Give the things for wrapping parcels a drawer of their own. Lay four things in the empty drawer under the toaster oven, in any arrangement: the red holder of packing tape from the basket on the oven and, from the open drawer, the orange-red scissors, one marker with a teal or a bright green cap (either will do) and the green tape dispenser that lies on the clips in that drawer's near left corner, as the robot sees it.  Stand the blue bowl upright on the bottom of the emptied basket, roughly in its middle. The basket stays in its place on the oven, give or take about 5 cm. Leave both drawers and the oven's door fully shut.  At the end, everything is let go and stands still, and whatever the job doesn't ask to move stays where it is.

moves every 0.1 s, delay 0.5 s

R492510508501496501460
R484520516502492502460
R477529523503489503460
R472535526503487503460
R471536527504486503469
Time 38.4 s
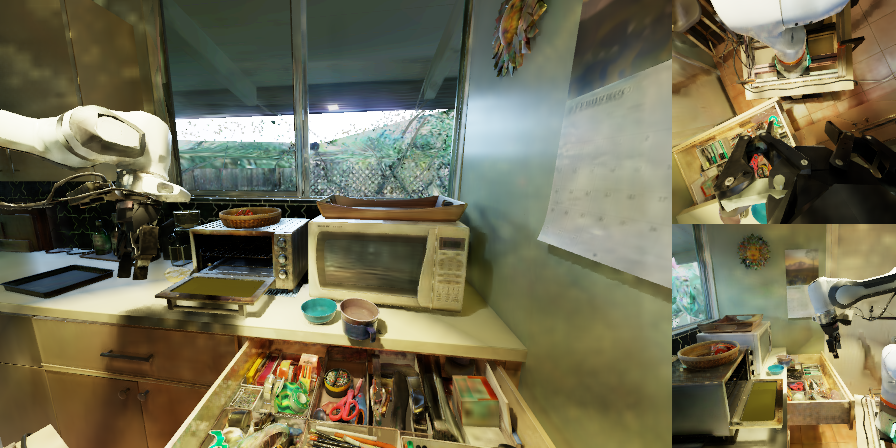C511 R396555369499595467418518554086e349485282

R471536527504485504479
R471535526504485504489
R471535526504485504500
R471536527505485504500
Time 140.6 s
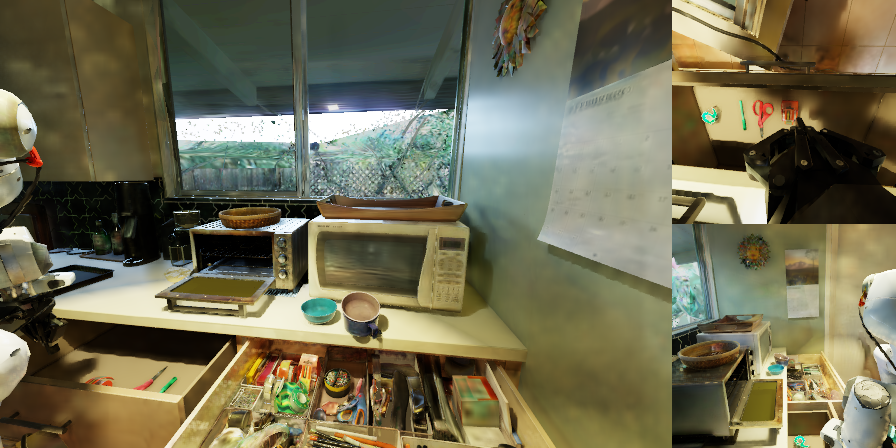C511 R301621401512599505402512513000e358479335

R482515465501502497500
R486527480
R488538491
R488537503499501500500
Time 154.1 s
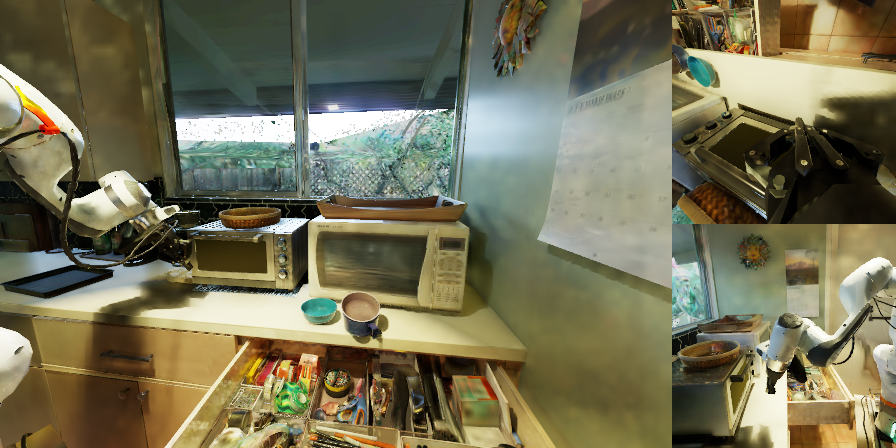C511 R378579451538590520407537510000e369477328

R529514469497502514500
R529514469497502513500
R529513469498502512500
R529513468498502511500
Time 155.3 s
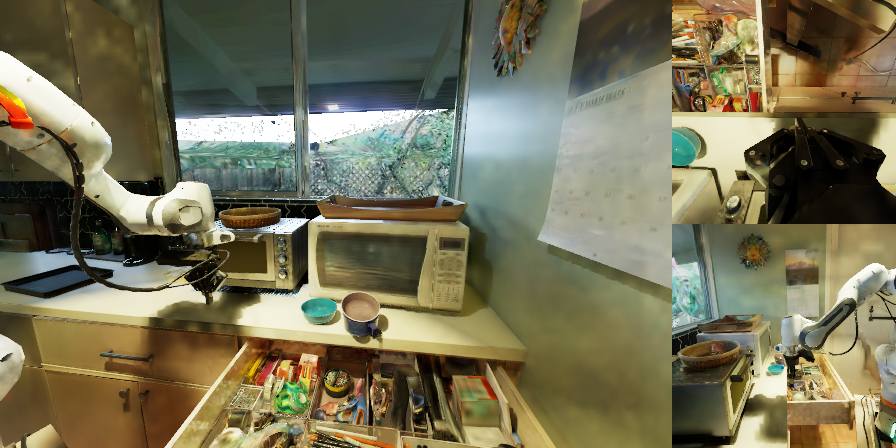C511 R407595422501600501401501515000e375476319

R528510467499501507500
R528510467499501506500
R528511466499501506500
R528511466499501505500
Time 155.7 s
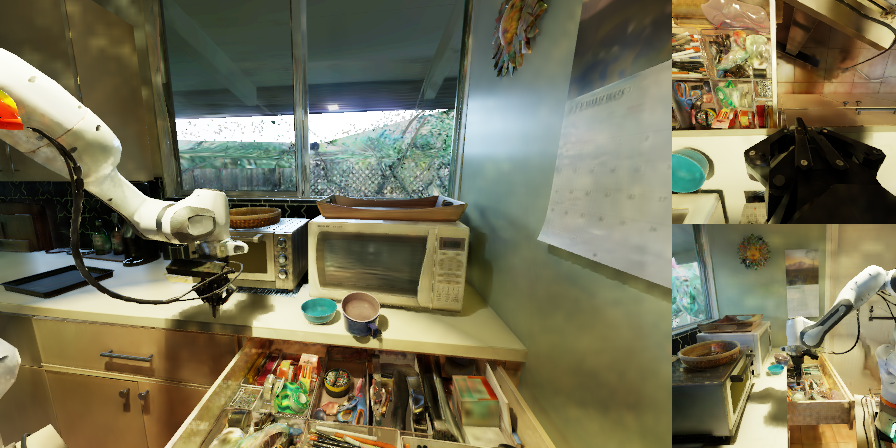C511 R417600411495600497401495515000e377476318

R528511466499501505500
R528512465500501505500
R528512464500501505500
R528512464500501504500
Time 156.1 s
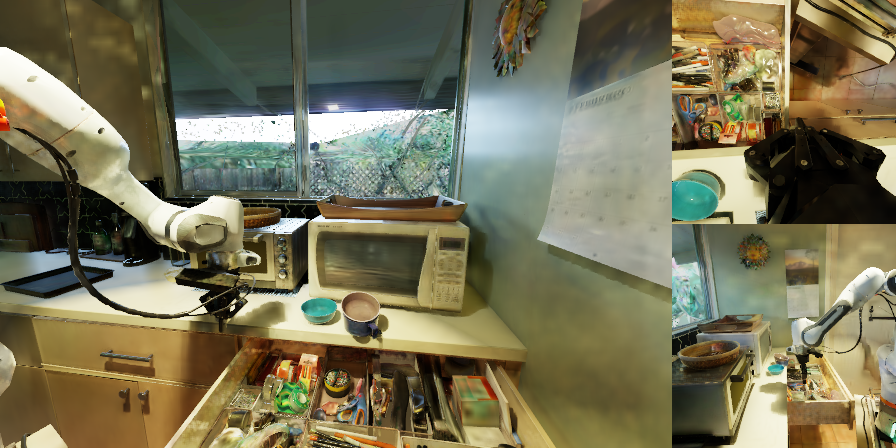C511 R426604399489599494402490515000e378476317

R527511463501501504500
R527511463501501503500
R527510462
R527510461502500501500
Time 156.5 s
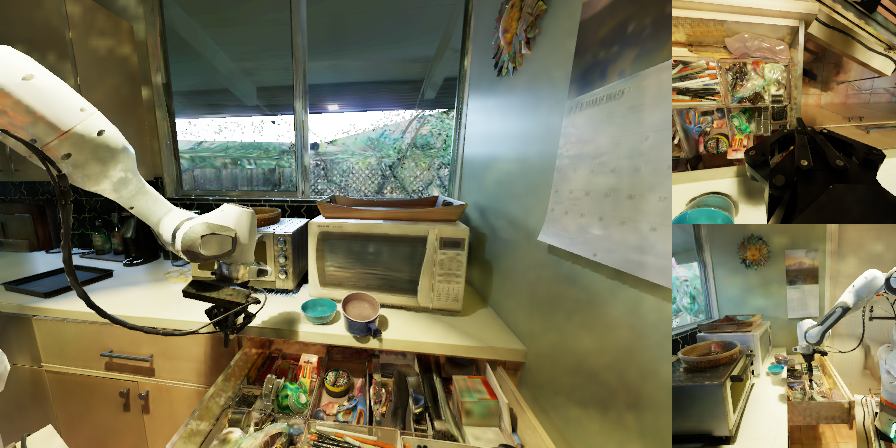C511 R434607388485599493402486516000e380476316

R527509459
R527509458502500500500
R527509457503500499500
R527508456503500498500
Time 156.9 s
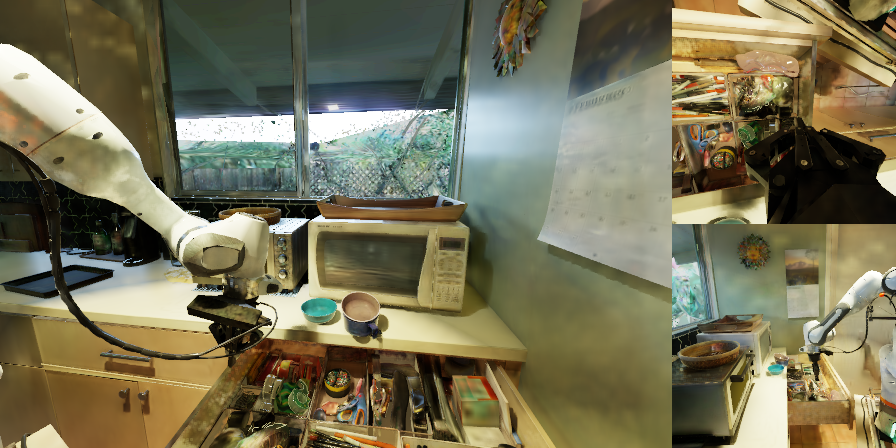C511 R440611376481598493403482516000e381476315

R526508456503500497500
R525507455504500496500
R524506455504501496500
R523505455505501496500
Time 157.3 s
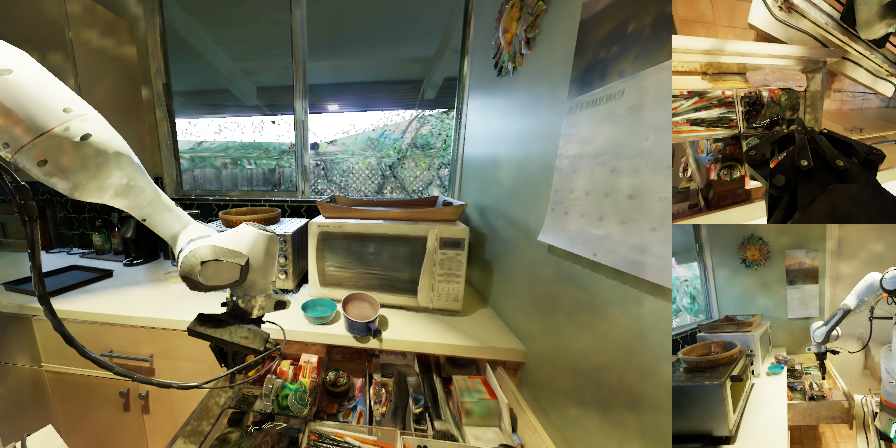C511 R446613363478597494403479516000e382476313

R522504455505501496500
R523503454505500496500
R522503454505500496500
R523504454505500496500
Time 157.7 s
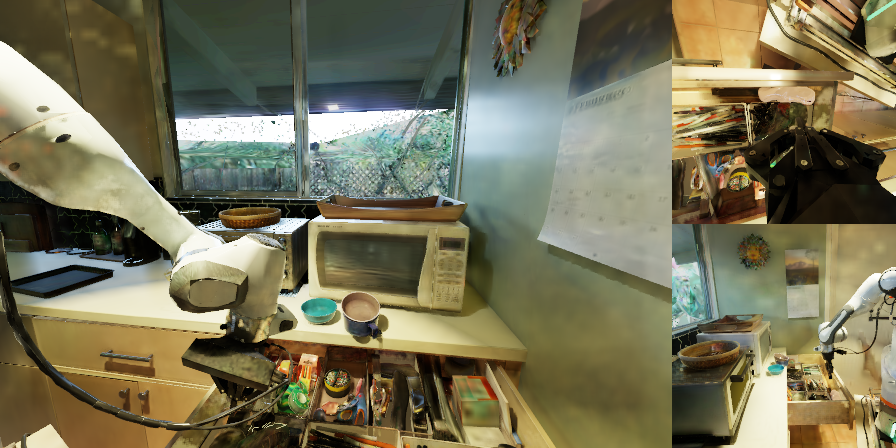C511 R450616351478598496403479515000e382476310

R523506454505500495500
R522516459504500496500
R521526464503501496500
R518537476501501497500
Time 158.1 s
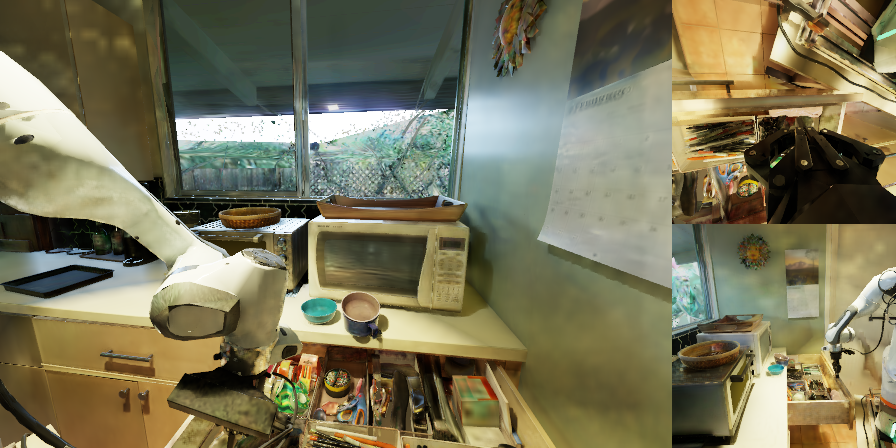C511 R455618338478598501403479515000e383477308

R516546485499501497500
R516541497497500497500
R516534505497500497500
R519521520498499497500
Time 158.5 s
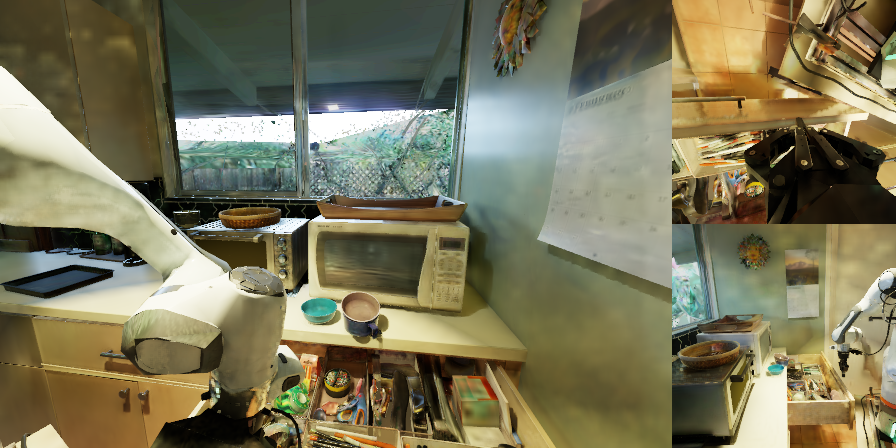C511 R458621326480598507403479513000e385477309

R522511532502500496500
R523504533503500496500
R524500545505501495500
R524498553507501495500
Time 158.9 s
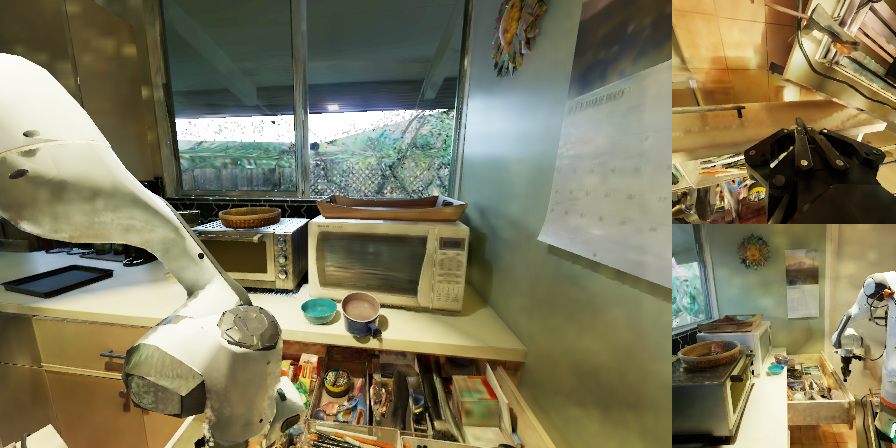C511 R458632325480598510403479513000e393479319

R524497557508501495500
R525497560508500495500
R525497561508500495500
R525497560508500495500
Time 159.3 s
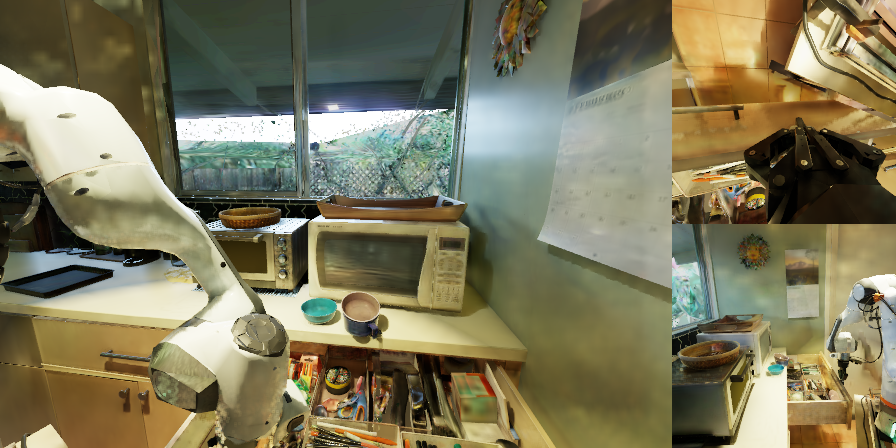C511 R460635333481597511403479513000e397481328

R524497559508501496500
R524498559508501496500
R523498558508501496500
R522499558508501497500
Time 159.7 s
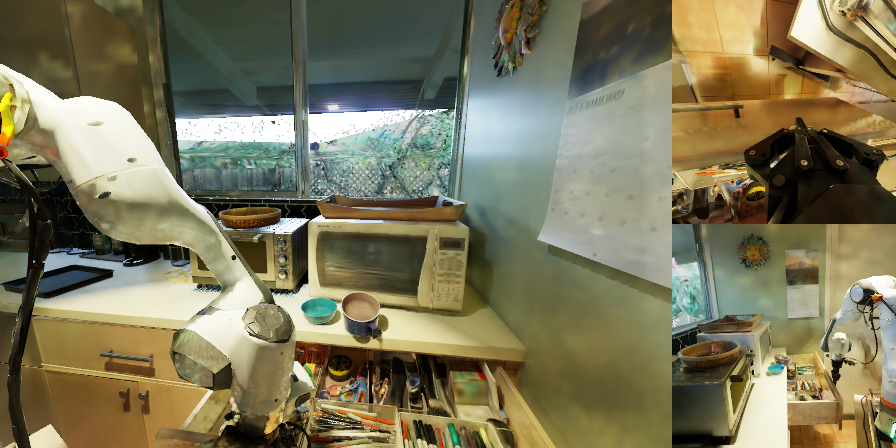C511 R462635346482597517403480511000e397482332

R522499559508501497500
R522499560508501497500
R522499561509501497500
R521499562509500497500
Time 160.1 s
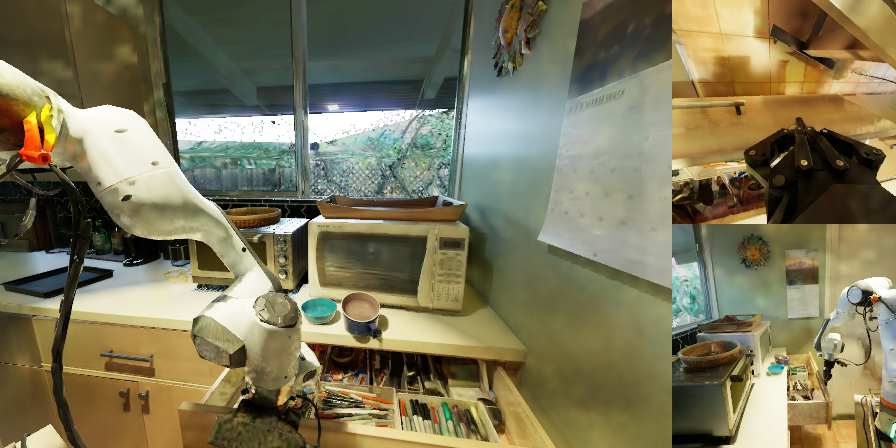C511 R464635360485596524402482510000e398484336

R521499562509500497500
R521499563510501497500
R521499563510501497500
R521499563510501498500
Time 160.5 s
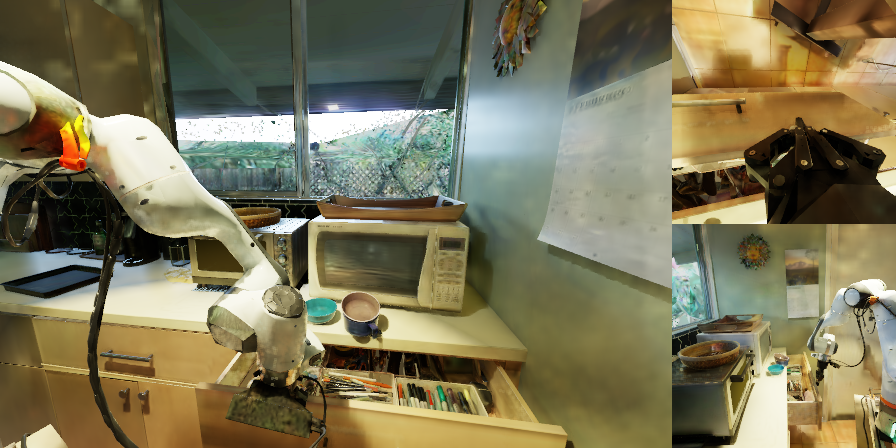C511 R467635374486594530402483510000e399486340

R521499563510501498500
R521500563510501498500
R520500561510501498500
R518500548508501498500
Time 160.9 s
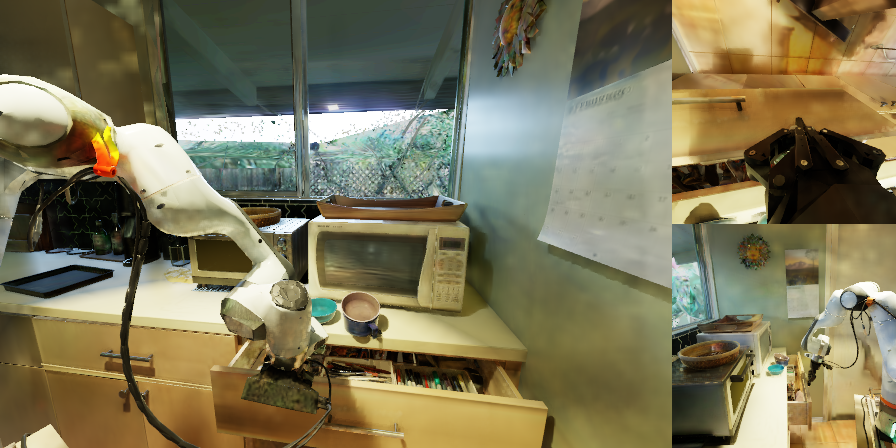C511 R469634391488592537402484508000e401489346

R516500540506501499500
R515501533505501499500
R513502528504501500500
R512504527503502500500
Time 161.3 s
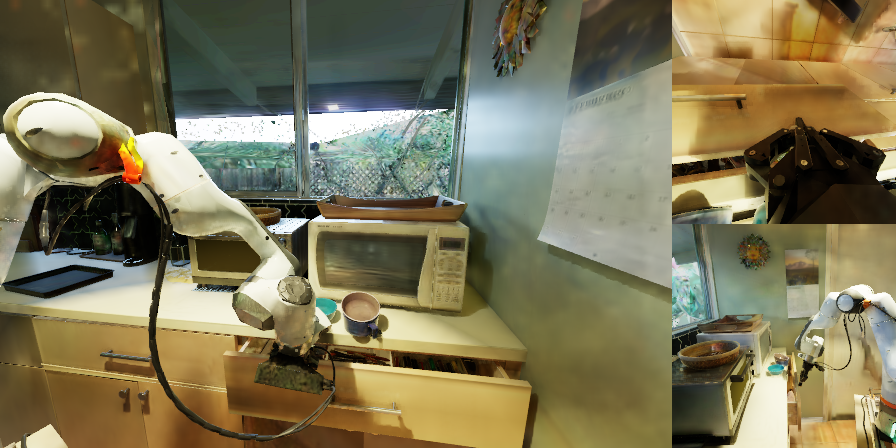C511 R471634403489590543401485507000e402491349

R511504526503502500500
R511503526502503501500
R510503525502503501500
R510503522502503501500
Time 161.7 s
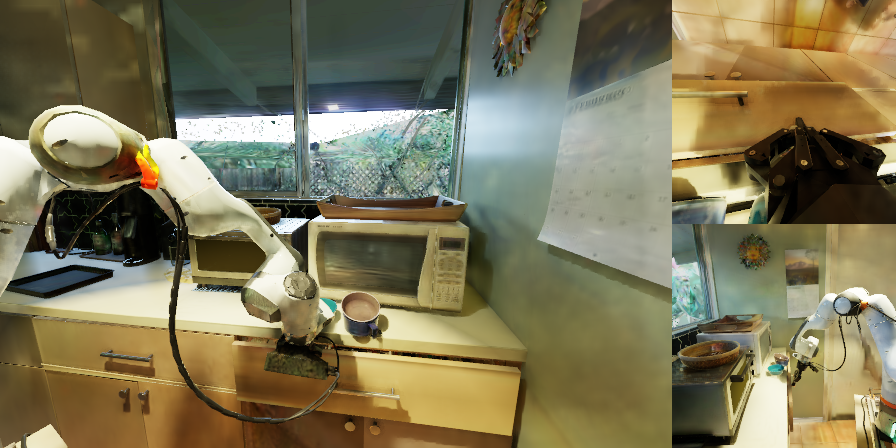C511 R473633413490588546401486505000e403493353

R509503521502503501500
R509503520502503501500
R509503521502502501500
R509503521
